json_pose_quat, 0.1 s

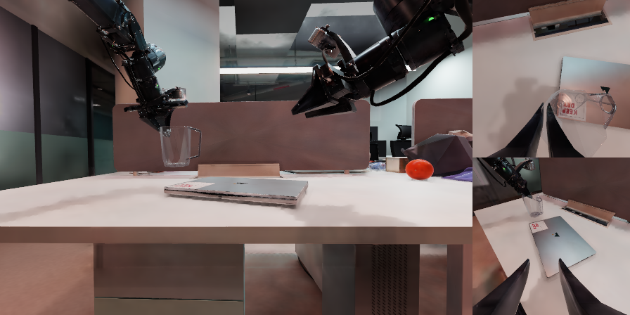R 341 -126 178, 66 65 -37, 70 -71 -1, 44. L 535 192 162, 58 -16 -80, -27 -96 -1, 7. Camera -41 -7 105, 100 2 -2, 2 -100 -1
{"right": {"position": [0.341, -0.126, 0.178], "rotation": [0.216, -0.766, -0.312, -0.518], "gripper": 0.044}, "left": {"position": [0.535, 0.192, 0.162], "rotation": [0.041, 0.939, -0.129, 0.317], "gripper": 0.007}}

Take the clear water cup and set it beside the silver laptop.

{"right": {"position": [0.336, -0.138, 0.179], "rotation": [0.190, -0.782, -0.272, -0.528]}, "left": {"position": [0.553, 0.219, 0.157], "rotation": [0.024, 0.946, -0.075, 0.314], "gripper": 0.000}}
